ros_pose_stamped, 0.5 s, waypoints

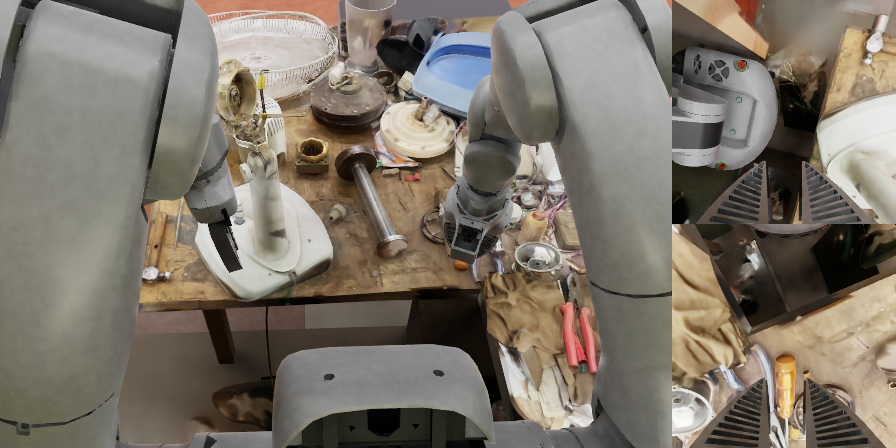R 496 -235 71, 25 -12 -96, 41 91 0, 33. L 385 157 213, -3 -13 -99, 97 23 -6, 29. Camera -121 36 868, 65 -4 -76, -4 -100 1
right_pose: {position: {x: 0.4961, y: -0.2346, z: 0.0712}, orientation: {x: 0.210, y: 0.968, z: -0.031, w: 0.138}}
right_gripper: {position: 0.0333}
left_pose: {position: {x: 0.3852, y: 0.1567, z: 0.2130}, orientation: {x: 0.617, y: 0.784, z: -0.061, w: 0.027}}
left_gripper: {position: 0.0292}

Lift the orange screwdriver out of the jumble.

right_pose: {position: {x: 0.5047, y: -0.2388, z: 0.0253}, orientation: {x: 0.210, y: 0.967, z: -0.030, w: 0.138}}
right_gripper: {position: 0.0290}
left_pose: {position: {x: 0.3851, y: 0.1566, z: 0.2131}, orientation: {x: 0.617, y: 0.784, z: -0.062, w: 0.027}}
left_gripper: {position: 0.0303}
